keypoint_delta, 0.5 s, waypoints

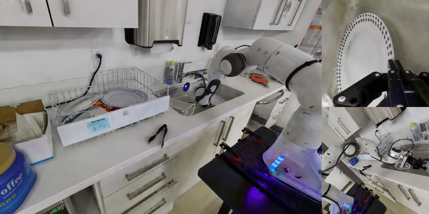R 456 623 1152, 73 57 38, -29 76 -58, 5. Camera 532, 3 51 86, 100 -7 0

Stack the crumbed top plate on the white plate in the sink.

R502512496498505494501497499
